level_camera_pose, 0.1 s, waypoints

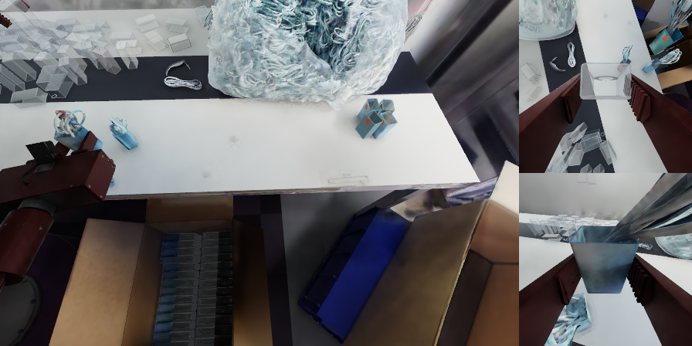R -364 351 230, -21 31 93, 97 -2 23, 41. L -467 224 437, 49 87 -11, -24 1 -97, 41. Camera 1169, 0 91 42, 100 0 0
R409588308479531593597498523041 L383556359549587489476501403041

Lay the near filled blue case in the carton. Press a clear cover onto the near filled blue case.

R397586309483530594598498518000 L388548340538586467434500425000
